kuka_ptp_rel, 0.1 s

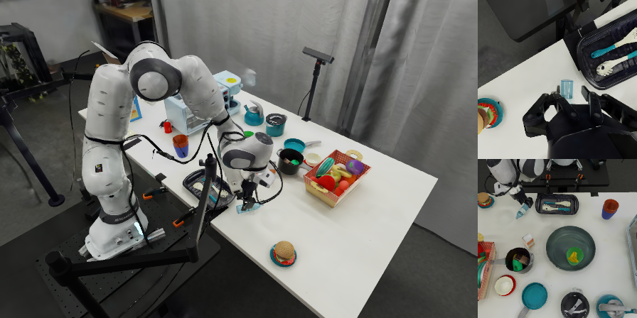R joints -26 22 -5 -136 8 145 -8, 377 -231 46, -17 14 -97, 50 86 4, 57. Camera -199 -748 977, 55 51 -66, 68 -73 0

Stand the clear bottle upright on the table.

PTP_REL {A1 -0.22, A2 4.46, A3 0.02, A4 7.77, A5 -0.22, A6 -8.91, A7 0.27}
GRIP(56.3)
